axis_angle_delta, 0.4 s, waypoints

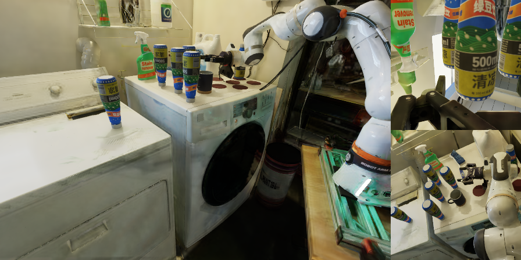R 748 -282 150, 74 67 1, -67 74 3, 88. Camera 330 718 308, 35 -80 -49, -91 -42 4

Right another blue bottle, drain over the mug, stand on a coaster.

position: 0.0 0.2 -0.6; rotation: -0.91 -0.12 0.40 2.5; gripper: 8.7
